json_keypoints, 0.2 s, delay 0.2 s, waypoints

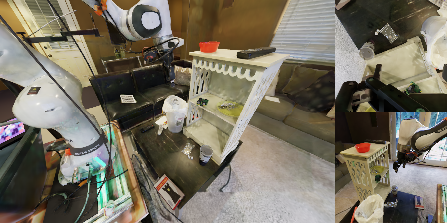R 435 57 611, 15 -6 -99, 31 95 -1, 83. Camera 138 -421 829, 40 70 -59, 86 -51 -2
{"arm": {"points": [417.5, 63.3, 729.7, 419.3, 7.5, 611.7, 451.4, 105.7, 610.9]}}

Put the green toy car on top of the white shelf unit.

{"arm": {"points": [464.0, 61.7, 695.1, 468.5, 0.0, 580.0, 525.8, 86.0, 582.5]}}
